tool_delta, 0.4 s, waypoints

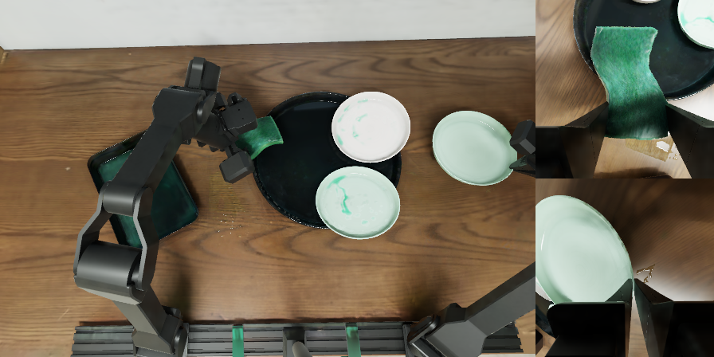R 527 716 288, -30 93 20, 77 36 -52, 1. L -74 687 331, 39 91 16, 38 1 -93, 53. Camera 798, -2 94 35, 100 2 0

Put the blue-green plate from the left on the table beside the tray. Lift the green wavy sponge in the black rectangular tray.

R504517546499501500499 L500500500500500500461
